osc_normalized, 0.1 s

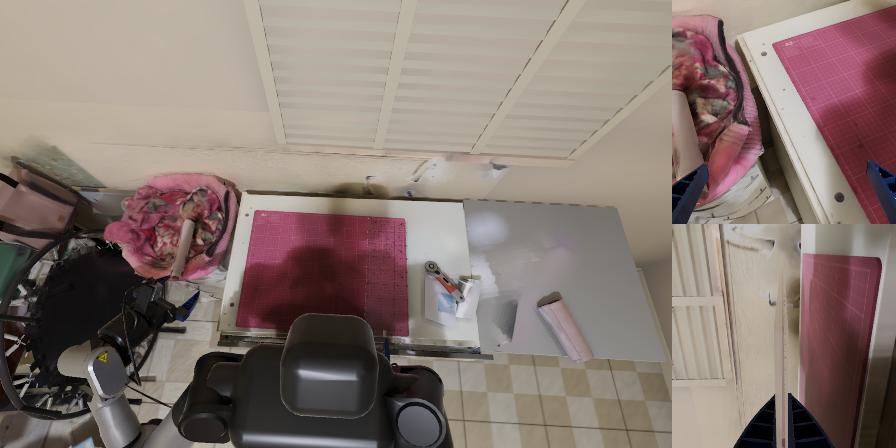R 133 -203 55, 100 0 0, 0 0 -100, 4. L 244 416 229, 75 -31 -59, -38 -93 1, 102. Camera 54 -29 1178, 40 1 -92, 5 -100 1

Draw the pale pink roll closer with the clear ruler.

[0.001, 0.001, -0.021, 0.000, 0.000, 0.000, 1.00, 0.000, 0.000, 0.000, 0.000, 0.000, 0.000, -1.00]
